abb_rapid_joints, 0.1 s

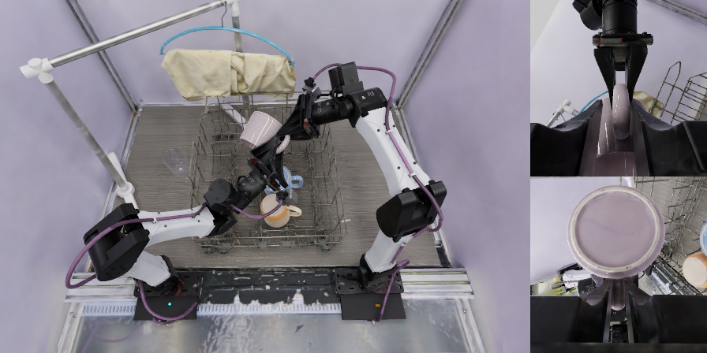R joints 17 99 108 -58 -55 40, 318 -48 349, 11 89 -44, 3 -44 -90, 15. L joints -58 84 40 67 -4 78, 280 -35 349, 57 -73 38, 4 -43 -90, 35. Camera -161 -8 953, 50 1 -87, -1 -100 -2
T_ROB_R: MoveAbsJ [16.7,99.4,107.7,-58.1,-54.9,40.4], vmax, fine, tool0;
T_ROB_R: g_MoveTo 15.5;
T_ROB_L: MoveAbsJ [-57.5,84.5,40.2,66.9,-4.0,78.3], vmax, fine, tool0;
T_ROB_L: g_MoveTo 35.4;

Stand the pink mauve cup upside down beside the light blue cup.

T_ROB_R: MoveAbsJ [16.6,99.5,107.9,-57.8,-55.6,40.6], vmax, fine, tool0;
T_ROB_R: g_MoveTo 0.0;
T_ROB_L: MoveAbsJ [-57.5,84.5,40.2,66.0,-4.8,78.2], vmax, fine, tool0;
T_ROB_L: g_MoveTo 36.9;
